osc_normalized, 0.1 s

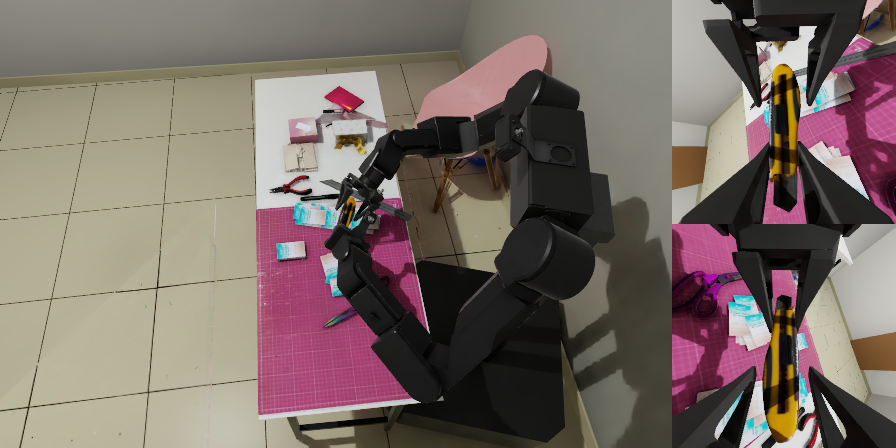R 406 -43 145, 45 66 -60, 82 -4 57, 60. L 412 22 142, 35 -75 -56, -81 7 -58, 29. Camera 294 668 1223, 11 -52 -85, -98 -20 0

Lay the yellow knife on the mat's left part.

[0.000, 0.000, 0.000, 0.000, 0.000, 0.000, -0.21, -0.008, -0.008, -0.002, 0.000, 0.000, 0.000, 0.90]
